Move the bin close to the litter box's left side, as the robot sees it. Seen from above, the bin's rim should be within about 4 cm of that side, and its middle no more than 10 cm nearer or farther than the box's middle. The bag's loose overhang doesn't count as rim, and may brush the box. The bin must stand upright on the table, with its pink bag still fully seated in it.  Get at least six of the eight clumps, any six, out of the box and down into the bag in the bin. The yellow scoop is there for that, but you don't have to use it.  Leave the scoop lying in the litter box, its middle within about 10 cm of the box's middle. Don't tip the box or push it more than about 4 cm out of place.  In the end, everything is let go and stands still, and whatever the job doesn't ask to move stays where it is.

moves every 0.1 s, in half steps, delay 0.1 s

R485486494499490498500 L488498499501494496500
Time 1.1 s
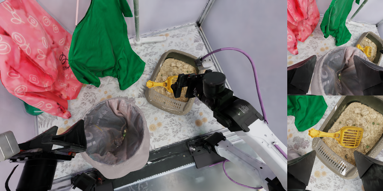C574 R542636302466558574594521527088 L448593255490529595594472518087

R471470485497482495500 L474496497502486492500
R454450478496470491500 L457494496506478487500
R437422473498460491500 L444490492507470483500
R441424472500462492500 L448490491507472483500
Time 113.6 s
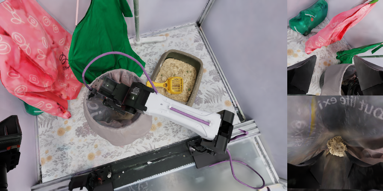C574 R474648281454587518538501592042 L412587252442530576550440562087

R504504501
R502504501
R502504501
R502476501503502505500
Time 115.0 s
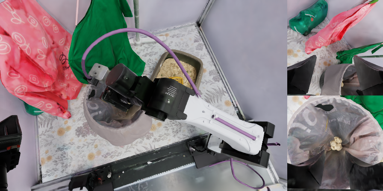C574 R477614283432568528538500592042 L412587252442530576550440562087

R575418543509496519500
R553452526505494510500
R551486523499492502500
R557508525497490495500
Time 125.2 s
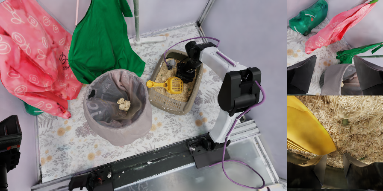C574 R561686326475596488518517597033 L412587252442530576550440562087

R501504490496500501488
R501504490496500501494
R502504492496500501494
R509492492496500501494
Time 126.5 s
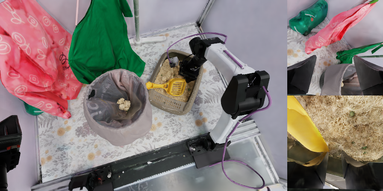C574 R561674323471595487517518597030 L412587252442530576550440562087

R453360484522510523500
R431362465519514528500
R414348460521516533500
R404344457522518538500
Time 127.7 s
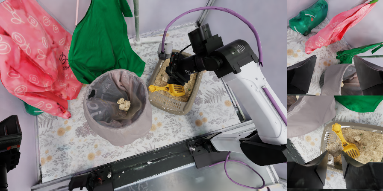C574 R525625303435575511526509596030 L413587252442530576550440562087

R396362484529522538500
R423376494531518530500
R425372499530522532500
R435382508529526529500
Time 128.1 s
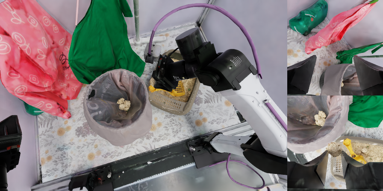C574 R510616295428568513526509596030 L413587252442530576550440562087

R425386507529526527500
R419392499528522527500
R442404514526522524500
R439418522523524521500
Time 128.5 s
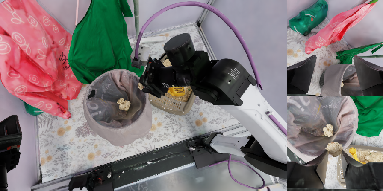C574 R499607288424562518528507596030 L413587252442530576550440562087

R432430520522524519500
R418432509520522518500
R432432513519520520500
R439448517518520516500
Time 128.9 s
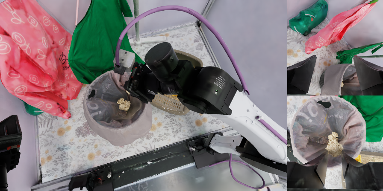C574 R488606283423561520529505596030 L413587252442530576550440562087

R439464522515522513500
R429478515514522508500
R439474517514518510500
R457490525513518506500
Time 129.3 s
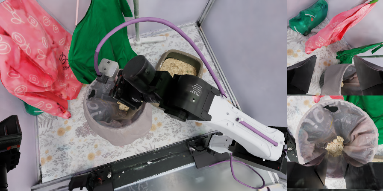C574 R479610279426564520530505595030 L413587252442530576550440562087

R475500536512520501500
R477516537509518496500
R478514533509516498500
R483532530506514493500
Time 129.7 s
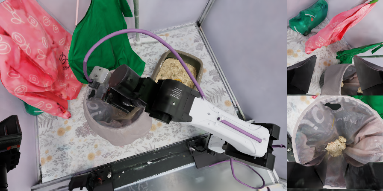C574 R475617278431569521533504594030 L413587252442530576550440562087

R493540531505514489500
R497554532503512484500
R495546532504512487500
R497556530503510484500
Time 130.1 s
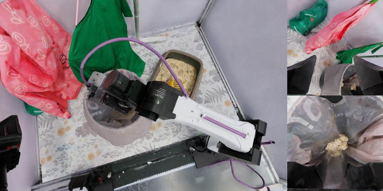C574 R474626278437576519534505594030 L413587252442530576550440562087

R500554529503510484500
R500550529504510485500
R498546529506510487500
R498532529507510490500
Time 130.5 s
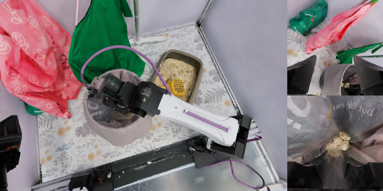C574 R474638278446583515534505594030 L413587252442530576550440562087

R498522529509510492500
R497512530509510496500
R497506530509510496500
R497504530509510496500
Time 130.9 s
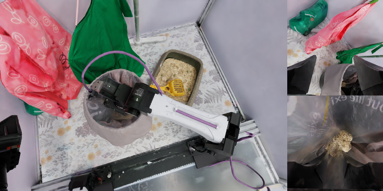C574 R475644278451586513535505594030 L413587252442530576550440562087

R495504530509508496500
R495502532511508499500
R495498532511508499500
R493494531512508501500
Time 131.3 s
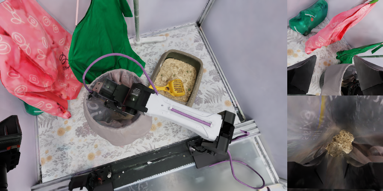C574 R475648278455588512535506593030 L413587252442530576550440562087

R493492531512508501500
R493488531512508501500
R495484532513508504500
R495482532513508504500
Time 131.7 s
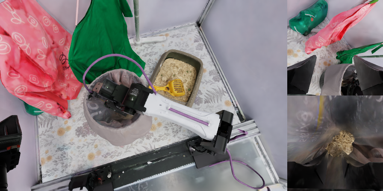C574 R475650278456589511535506593030 L413587252442530576550440562087

R493480531513508504500
R495480532513508504500
R493480529511508505500
R491480524509506505500
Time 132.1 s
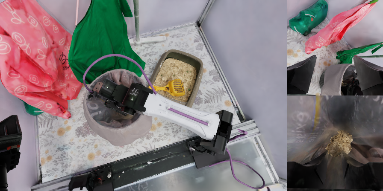C574 R475650279457589514536503593030 L413587252442530576550440562087

R491480518507504506500
R490484512505502506500
R496494505
hold
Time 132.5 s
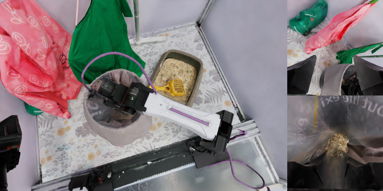C574 R474648281456588517538501593030 L413587252442530576550440562087

hold
hold
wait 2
R500500500499500502532
R500500500499500502532
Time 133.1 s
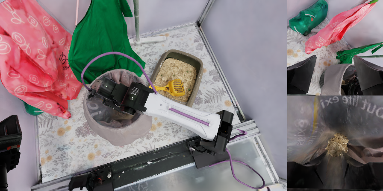C574 R474648281455588518538500593032 L413587252442530576550440562087

R500500500500500500526
hold
R505502497
R505502497
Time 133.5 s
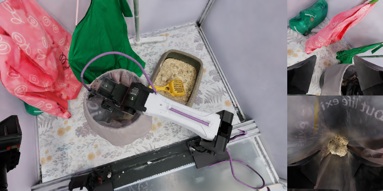C574 R473647281454587518538500593061 L413587252442530576550440562087

R504502499
R504474499502500507500
R502446499504500514500
R502398499509500526500
R502352501516500538500
R507316498519500547500
R502346501517500541500
R506346500517500541500
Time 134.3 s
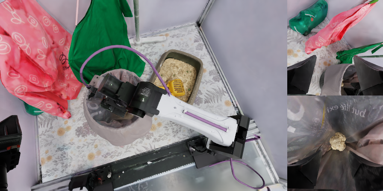C574 R474633280444580523538500593061 L413587252442530576550440562087

R528362489515500540500
R554362480517500541500
R558384480515500536500
R547410482511500528500
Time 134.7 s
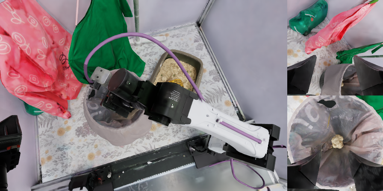C574 R479614278432568528538500593061 L413587252442530576550440562087

R523450492507500519500
R509490498502500507500
R507508498
R509498496501500504500
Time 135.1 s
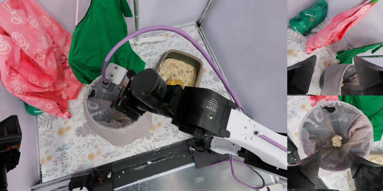C574 R485605276426559531538499592061 L413587252442530576550440562087

R512486495502500507500
R514482494504500509500
R509478496504500509500
R506482500502500507500
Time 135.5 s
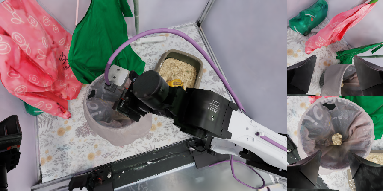C574 R486605276426560531538500592061 L413587252442530576550440562087

R500486500502500507500
R499490502
R499490502
R499490502
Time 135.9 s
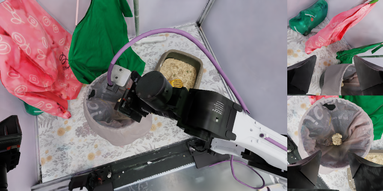C574 R487604275425559531538500592061 L413587252442530576550440562087

R499490502
R500492500
R500494500
hold
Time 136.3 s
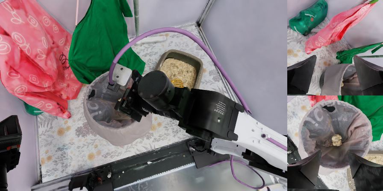C574 R487603276424557532538500592061 L413587252442530576550440562087

hold
hold
hold
hold
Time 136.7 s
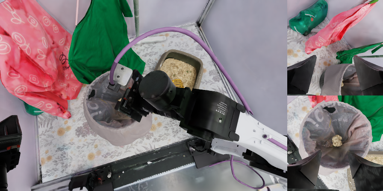C574 R487603276424556532538500592061 L413587252442530576550440562087

hold
hold
hold
hold
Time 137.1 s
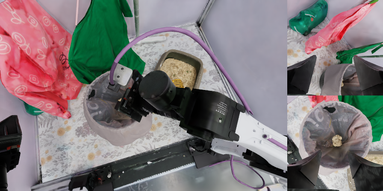C574 R487603276424556532538500592061 L413587252442530576550440562087

hold
hold
hold
hold
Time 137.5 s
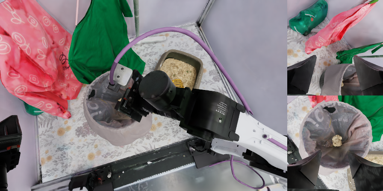C574 R487603276424556532538500592061 L413587252442530576550440562087

hold
hold
hold
hold
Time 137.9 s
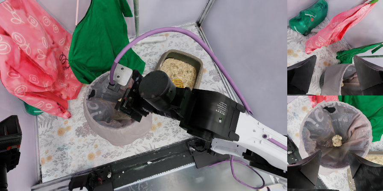C574 R487603276424556532538500592061 L413587252442530576550440562087

done
